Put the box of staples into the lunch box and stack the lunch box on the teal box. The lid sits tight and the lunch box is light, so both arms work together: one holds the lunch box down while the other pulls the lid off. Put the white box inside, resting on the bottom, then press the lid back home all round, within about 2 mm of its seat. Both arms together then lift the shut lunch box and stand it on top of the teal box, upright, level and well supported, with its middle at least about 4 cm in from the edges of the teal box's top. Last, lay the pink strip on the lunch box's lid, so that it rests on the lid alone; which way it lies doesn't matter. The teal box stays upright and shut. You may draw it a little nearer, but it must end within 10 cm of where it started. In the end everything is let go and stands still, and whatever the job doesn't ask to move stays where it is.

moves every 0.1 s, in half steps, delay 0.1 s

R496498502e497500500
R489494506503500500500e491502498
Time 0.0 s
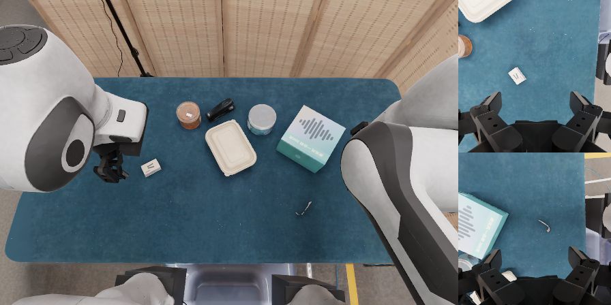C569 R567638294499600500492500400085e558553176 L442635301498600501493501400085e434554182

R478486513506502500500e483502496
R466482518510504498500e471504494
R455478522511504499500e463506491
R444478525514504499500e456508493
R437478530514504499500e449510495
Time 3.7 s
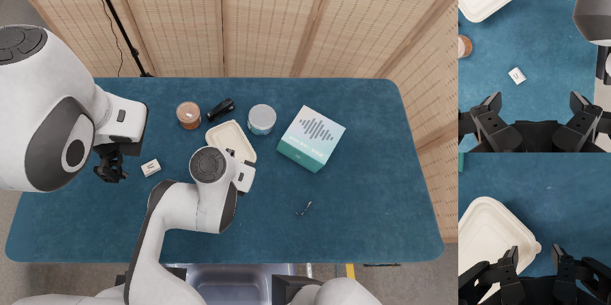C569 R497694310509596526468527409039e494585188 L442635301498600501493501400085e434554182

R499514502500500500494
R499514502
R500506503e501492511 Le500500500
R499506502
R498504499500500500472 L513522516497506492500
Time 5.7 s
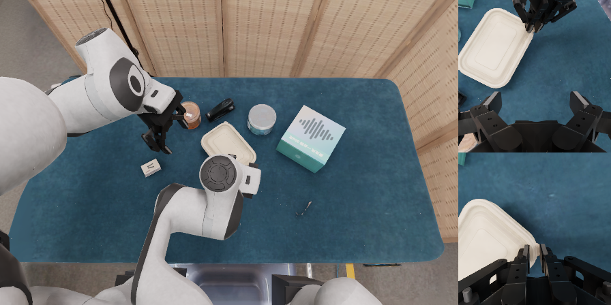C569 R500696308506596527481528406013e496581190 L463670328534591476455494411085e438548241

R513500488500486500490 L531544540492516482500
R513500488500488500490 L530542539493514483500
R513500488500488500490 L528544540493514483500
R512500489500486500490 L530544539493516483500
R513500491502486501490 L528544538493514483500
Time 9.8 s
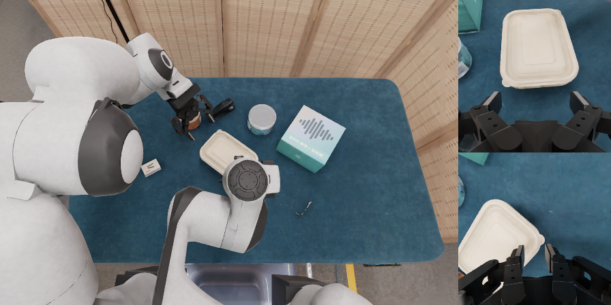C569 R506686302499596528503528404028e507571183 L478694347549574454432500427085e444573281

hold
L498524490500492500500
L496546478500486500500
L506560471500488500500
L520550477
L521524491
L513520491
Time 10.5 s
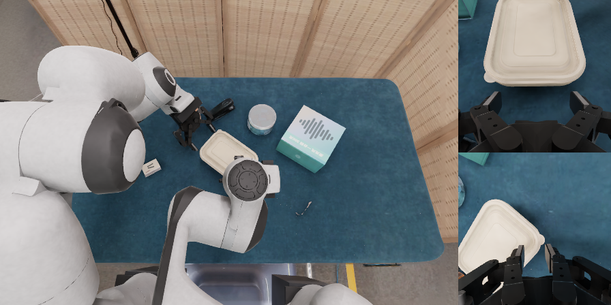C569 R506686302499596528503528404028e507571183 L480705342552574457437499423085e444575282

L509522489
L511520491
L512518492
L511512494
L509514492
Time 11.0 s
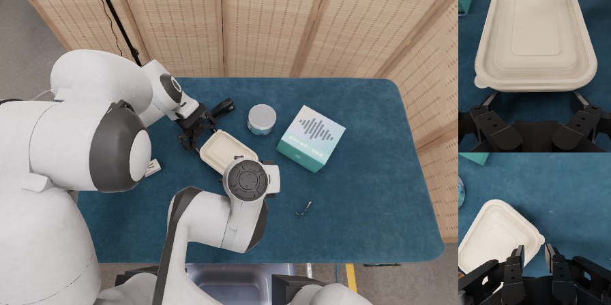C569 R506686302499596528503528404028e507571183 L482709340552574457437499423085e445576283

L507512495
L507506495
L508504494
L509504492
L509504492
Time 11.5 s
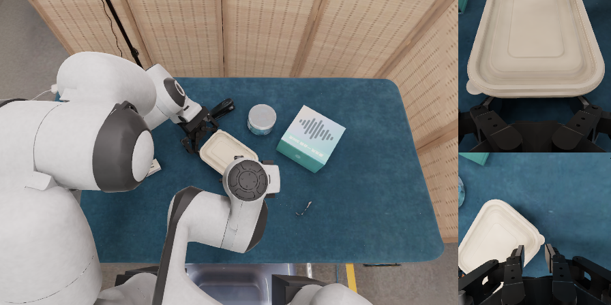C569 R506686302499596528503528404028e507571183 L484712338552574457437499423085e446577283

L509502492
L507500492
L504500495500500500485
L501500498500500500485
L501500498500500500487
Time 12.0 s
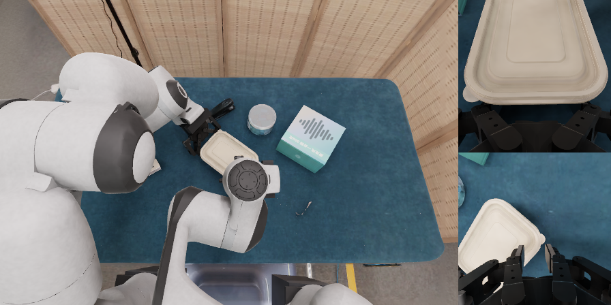C569 R506686302499596528503528404028e507571183 L486712337552574457437499423083e447577283

L501502498500500500488
L500502497500500500488
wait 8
R503518500500496500500
R503534500500492500500
R505542504500494500500
R502534507500494500500
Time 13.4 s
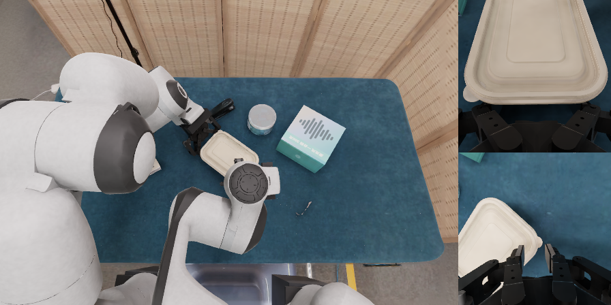C569 R507690301498596527507528404028e506571186 L486712337552574457437500423082e447577283

R498524506
R499518502
R499514502
R497512503
R497512503
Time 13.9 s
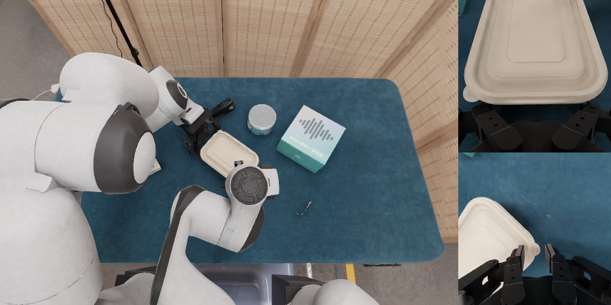C569 R507695302498596527509527404028e503572190 L486712337552574457437500423082e447577283

R499512502
R499506504502498501472
R499500507502498501472
R500500506500500500475
R500502500500500500485
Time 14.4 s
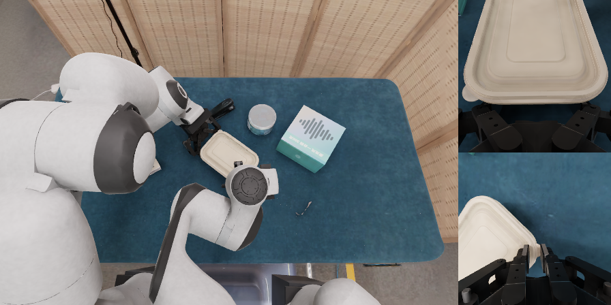C569 R506697303497596528509528405014e502572192 L486712337552574457437500423082e447577283

R500500500500500500486
R500500500500500500486
R500500500500498500486
hold
R500498500
hold
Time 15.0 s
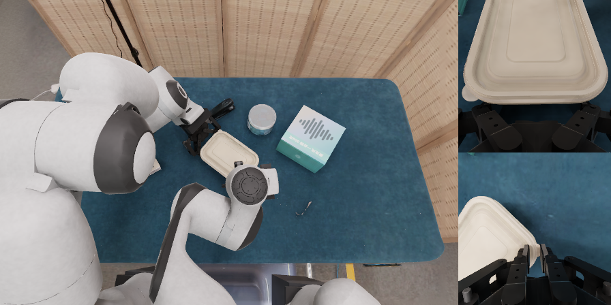C569 R507697303497596528509528404013e502572192 L486712337552574457437500422082e447577283

R500496500
R500496500
R500496500
R500496500
R500494500
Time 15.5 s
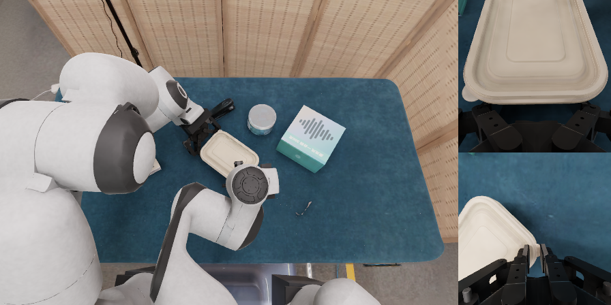C569 R507696303497596528510528404013e503572192 L486712337552574457437500422082e447577283

R500496500
R501496498
hold
hold
hold
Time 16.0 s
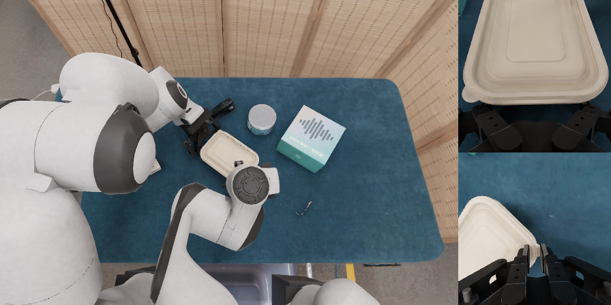C569 R507696303497596528510528405013e503572192 L486712337552574457437500422082e447577283

R501498498
hold
R501498498
hold
R501498498
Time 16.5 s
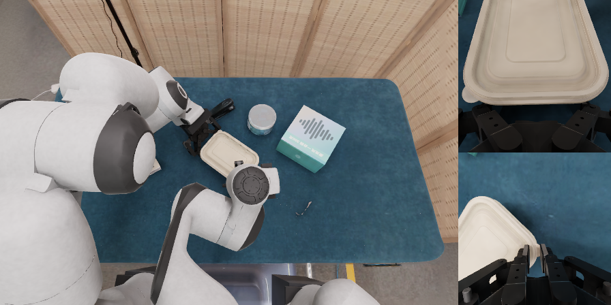C569 R507695303497596528510528405013e503571192 L486712336552574457437500423082e447577283

hold
R501498498
hold
R500498500
hold
R500498500
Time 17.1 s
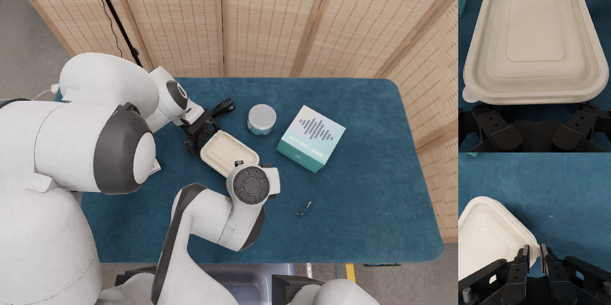C569 R507695303497596528510528405013e504571191 L486712336552574457437500423081e447577283

R500498500
R500498500
R500498500
R500498500
R500496500
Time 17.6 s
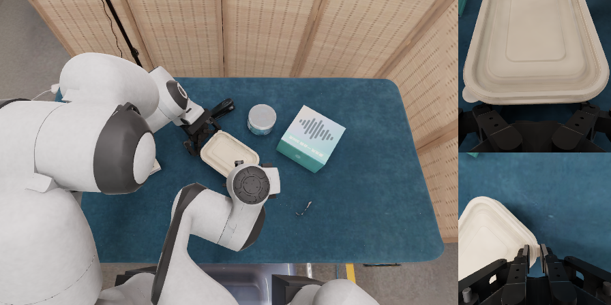C569 R507695303497596528510528405013e504571191 L486712336552574457437499423081e447577283

hold
hold
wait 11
L500500503
hold
L497496503502500501514
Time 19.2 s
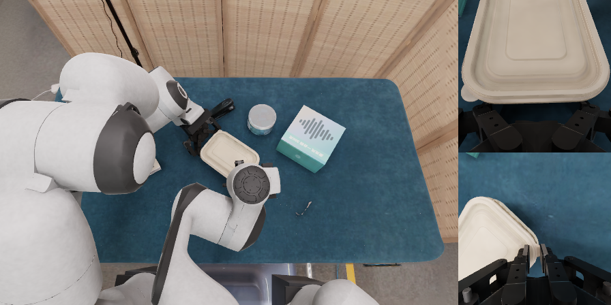C569 R507694303497596528510528404013e504571191 L486712336552574457437500423081e447577283

L497494503
L495488506
L494480510
R504498498 L480464523
R504494498 L470454529
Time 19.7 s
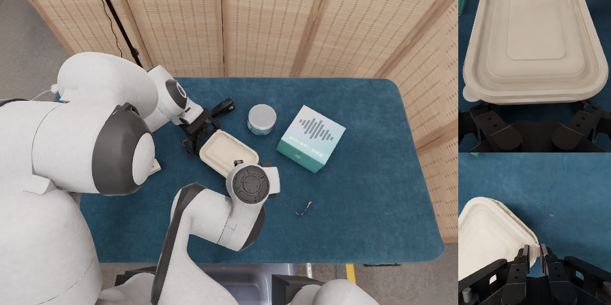C569 R507694303497596528510528405013e504571191 L485710337551575458436500423085e447575282

R501490498500502503490 L463446534505502504500
R501488498502504504490 L465442531511506509500
R501486498 L472442523518510516500
R501482498502502504490 L468448515523512520500
R500488497 L453466494523512522500
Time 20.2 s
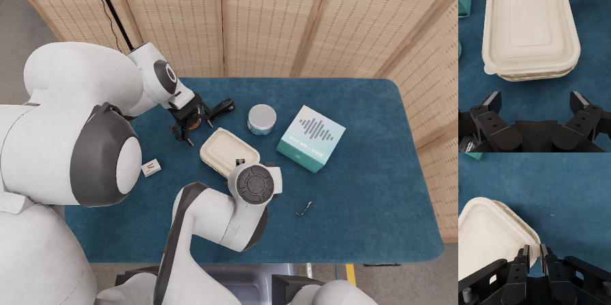C569 R507691303495596529507529405013e506570190 L475698345542583463432502427085e445569276

R500496497 L439478479521512521500
L458490482512506510500
L462496480510504506500
L452502477514508512500
L441500467515508513500
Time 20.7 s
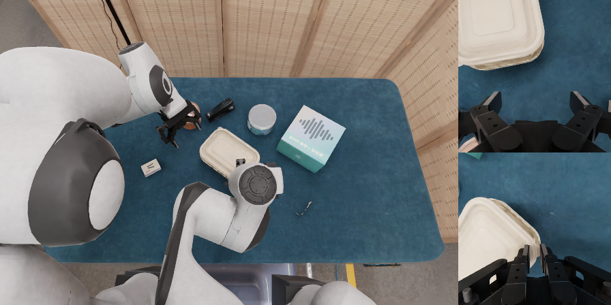C569 R507690302494596529506529405013e507569189 L463695340527592473425503434085e444560266

L444496464515506510500
L441500470515508513500
L444504467515508513500
L447500467515506513500
L444500470516506512500
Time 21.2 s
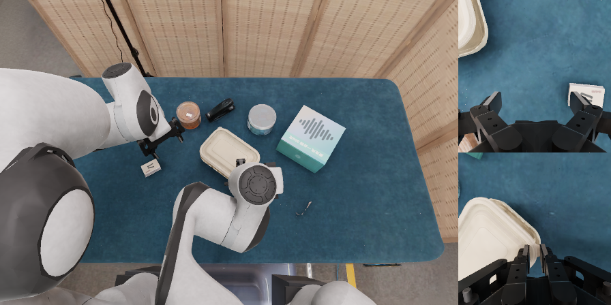C569 R507690303494595529506529405013e507569189 L448697331514598484420502441085e441554256

L445500471514506512500
L469498484508504507500
L477496490506504505500
L475496492508504507500
L471498485508502507500
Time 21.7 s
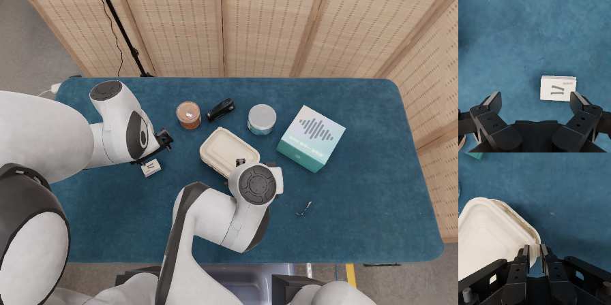C569 R507690303494595529506529405013e507569189 L438698325505600493416501446085e439551250

L476496488507500504500
L483496496506500502500
L484496497503502503500
L486496498503502503500
L486496498
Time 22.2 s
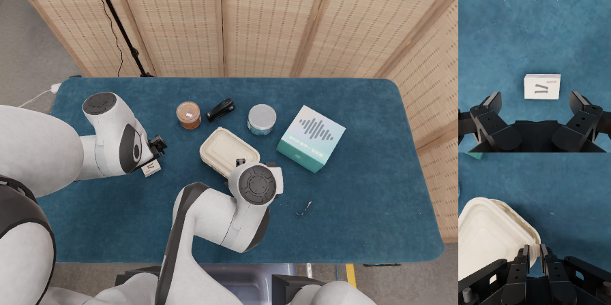C569 R507690303494595529506529405013e507569189 L433698321502600497415500448085e437550247

L485496495505500504500
L487496497
L494494500
L497496503
L498494506
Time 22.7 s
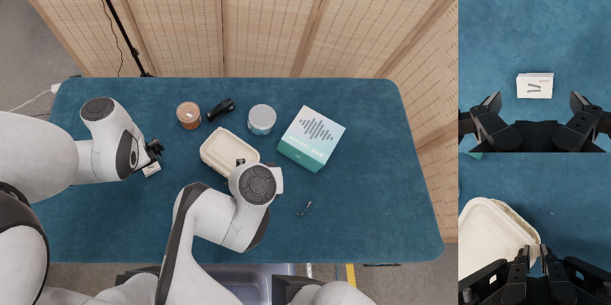C569 R507690303494595529506529405013e507569189 L430699320500600499414499448085e436549246

L499494504
L499494504
L499496504
L497496503
hold
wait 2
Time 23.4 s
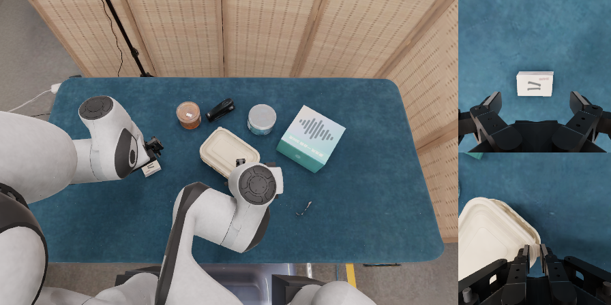C569 R507690303494595529506529405013e507569189 L430698321500600500415500448085e437549246

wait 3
R500482500 L500524500500500500493
R497462500 L501546498500500500493
R506452500 L500556500500500500495
R518458500 L500546503
R546476508 L500526506
R562490514 L499520502
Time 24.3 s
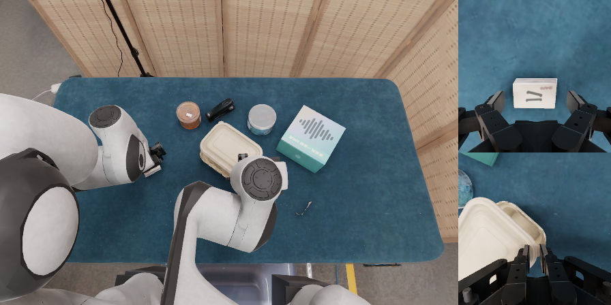C569 R509681304495595530506530405013e511568184 L430708320500600499415499448078e439553255

R549500511 L499512502
R545500512 L499512502
R551498515 L500514503
R558500513 L499514502
R558502516 L499508502503500500460
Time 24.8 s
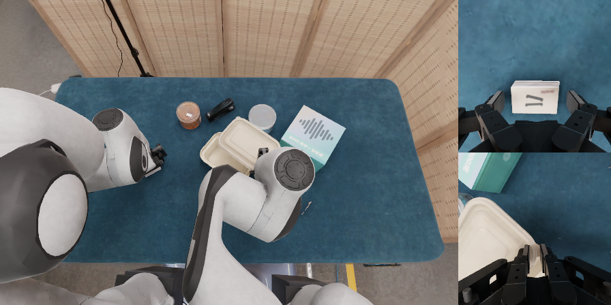C569 R524681307495596529506530405013e511565190 L430711320500600499415499448078e439555258

R557500517 L499502502503500500460
R555502513e499492531 L500502500500500500460
R556500514e501490535 L500500500500500500460
R558500516 L500500500500500500460
R554500515 L500502500500500500460
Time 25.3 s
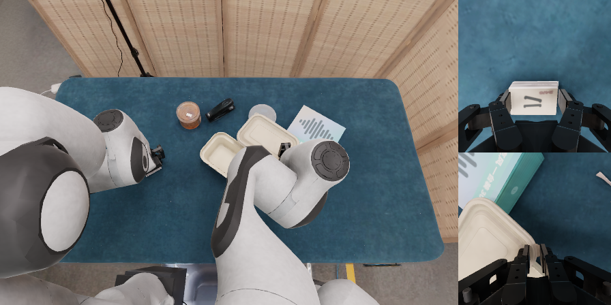C569 R539680311495595529506530405013e512562199 L430712320500600500415500447057e439555259

R555502516 L500502500500500500460
R558500518 L499502502500500500460
R554500515
R554500515 L499484502
R549500513 L499472502
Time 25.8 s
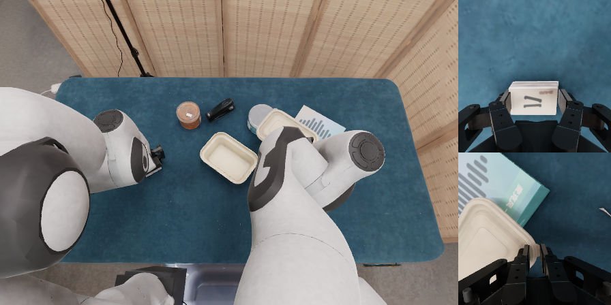C569 R554680315495596529506529405013e516558210 L430711320500600500415500447057e439555259

R549500513 L501464498
R532502509 L501474496
R510500504 L500478494
Re493504499 L500476497
L501470496
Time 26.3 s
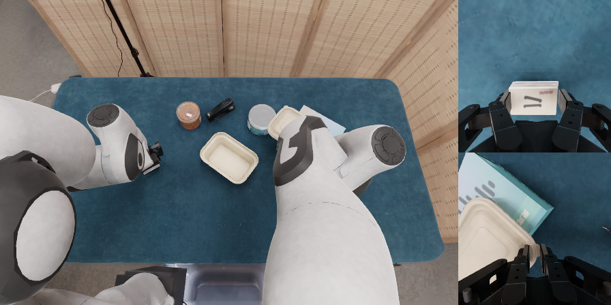C569 R562680317494595529506529405013e519556216 L430705321500600500415500448057e438552253

L500476494
L500482494
L500484497
L500482497
L500482497
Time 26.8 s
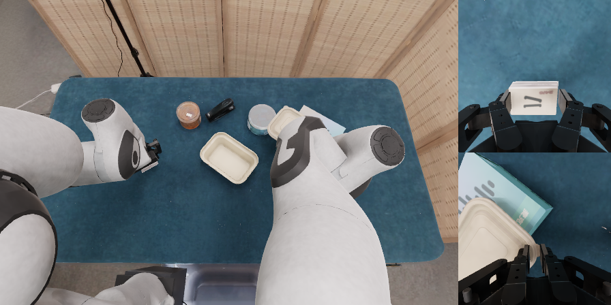C569 R562680317494596529506529405013e518557216 L430700321500600500415500448057e437550248

L500486497
L501492496
L501498496
L500498497
hold
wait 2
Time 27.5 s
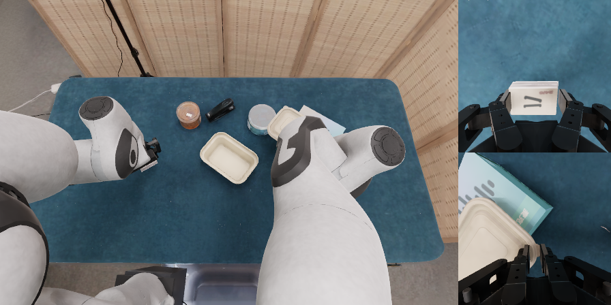C569 R562680317494595529506529405013e518557216 L430698321500600500415500447057e436549246

hold
hold
hold
L521488500500486500490
L543478503500470500490
L559470506500464500490
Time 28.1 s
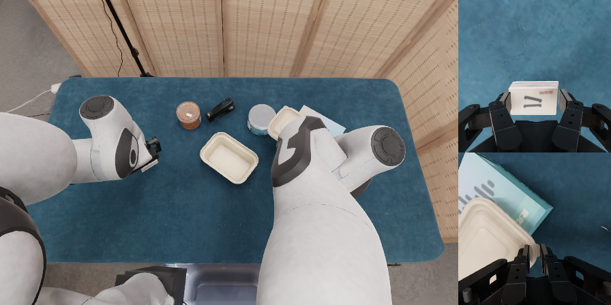C569 R562680317494595529506529405013e518557216 L433697321500600500420500441057e436549244

L556474506500464500490
L549480505499466502490
L551482505499466502490
L553486506500464500490
L553488506500464500490
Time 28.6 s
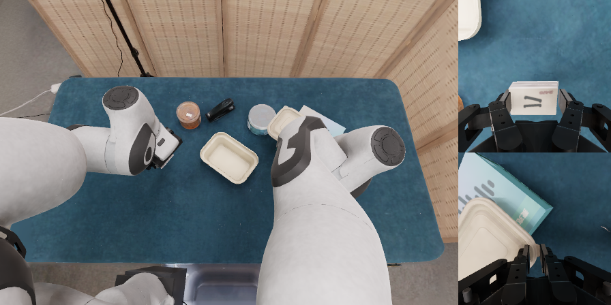C569 R562680317494595529506529405013e518557216 L447690322500600500444500417057e438547239

L551494505500464500490
L554496505500466500490
L553500506500466500490
L553504506500464500490
L554502507500464500490
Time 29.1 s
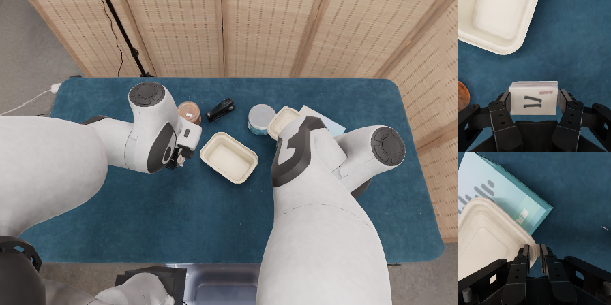C569 R562680317494595529506529405013e518557216 L461689323500600500476500403057e441547240

L556502506500464500490
L554502507498464499490
L552502508498464499490
L553502506500466500490
L554502505500466500490
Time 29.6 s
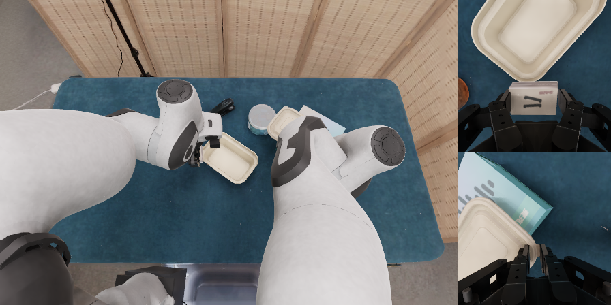C569 R562680317494595529506529405013e518557216 L474689325500600500511500401057e445549243

L556502506499464502490
L553502509499464502490
L553502509500466500490
L553504506500464500490
L551512505500464500490
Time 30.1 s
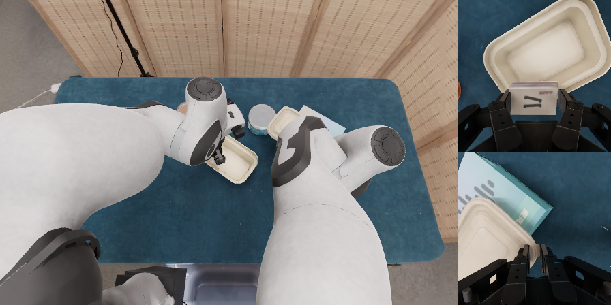C569 R562680317494595529506529405013e518557216 L488689326500600500544500410057e450551246

L556520506500466500490
L541546504500476500490
L526566504500484500490
L509552505498492499490
L506542505
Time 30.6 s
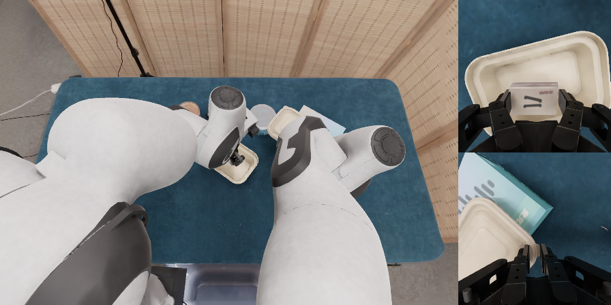C569 R562680317494595529506529405013e518557216 L498699327499600500564500423057e457556253

L506542502
L503548500
L504540501
L505518504
L502516501
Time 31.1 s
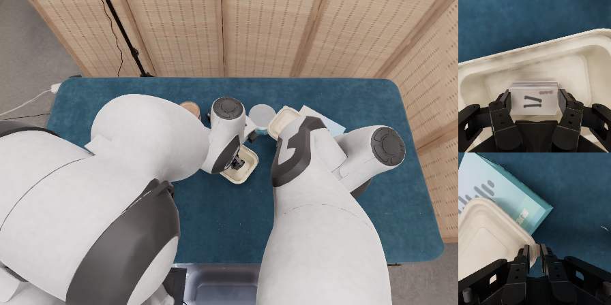C569 R562680317494595529506529405013e518557216 L498709327500600499564500423057e461560260

L502516501501500498514
L503508503501500498513
L503500500500500500513
L501500498500500500508
hold
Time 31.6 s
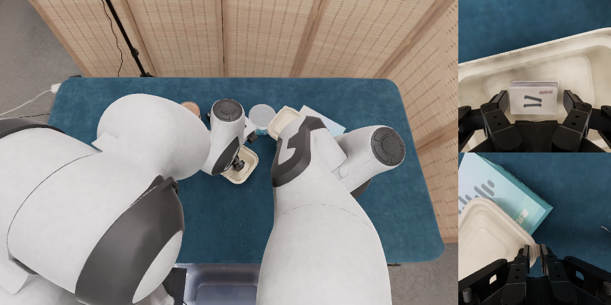C569 R562680317494595529506529405013e518557216 L498710327500600500564500423070e462561260

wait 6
L502470501
L502438501
L498404499
L495398496
L495402496
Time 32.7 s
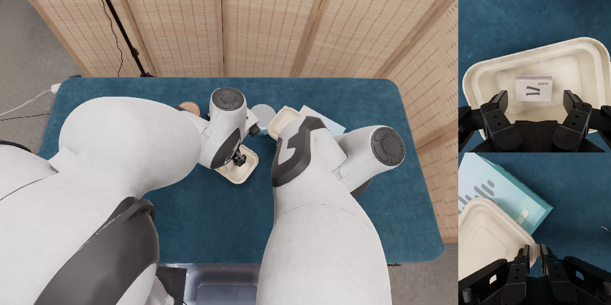C569 R562680317494595529506529405013e518557216 L499696328500600501564500423070e457555253

L498404496
L497444497
L498486499
L498514499
L502506501
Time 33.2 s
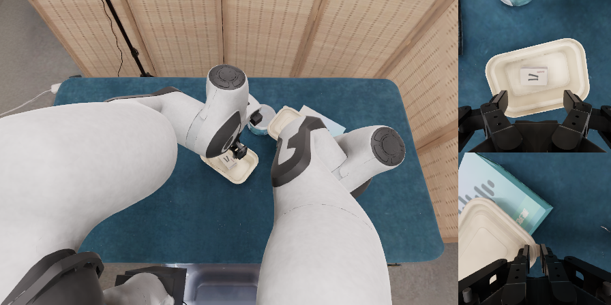C569 R562680317494595529506529405013e518557216 L498682327500600500564500423070e451550244

L499494502
L498496499
hold
hold
hold
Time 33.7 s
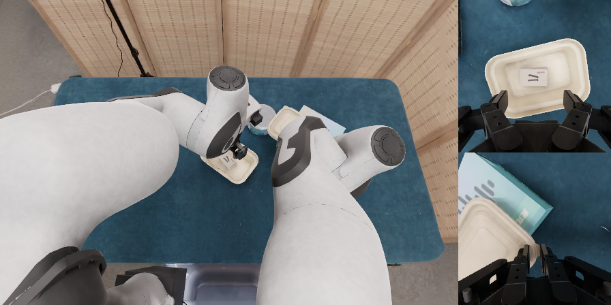C569 R562680317494595529506529405013e517557216 L498682327500600500564500423070e451550244

Re474516499
Re450534497
Re433548495
Re436550495
Re440552499
R504502501e436560500
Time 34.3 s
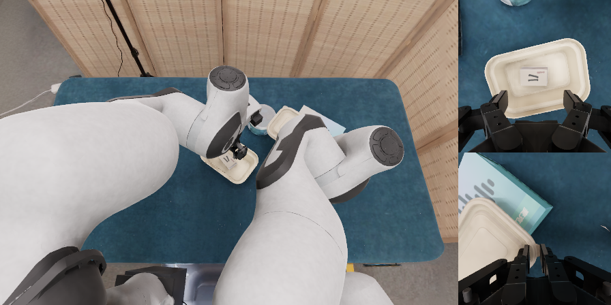C569 R562680317494595529506529405013e509563215 L498682327500600500564500423070e451550244

hold
hold
hold
hold
hold
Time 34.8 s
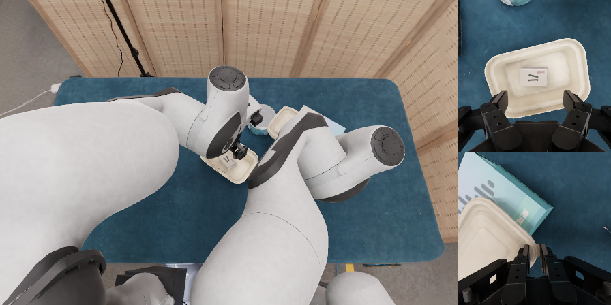C569 R562680317494595529506529405013e503569215 L498682327500600500564500423070e451550244

hold
hold
hold
hold
hold
